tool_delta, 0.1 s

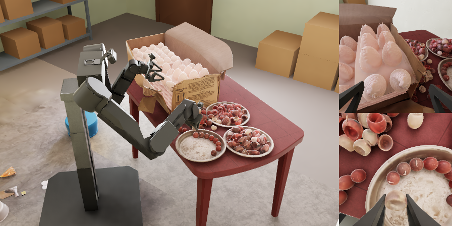R 137 1139 1524, 22 96 18, 80 -7 -59, 30. L -48 953 1791, 92 37 13, 14 1 -99, 99. Camera 1217, 0 56 83, 100 0 0

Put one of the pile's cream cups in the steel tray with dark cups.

R479495503499501499495
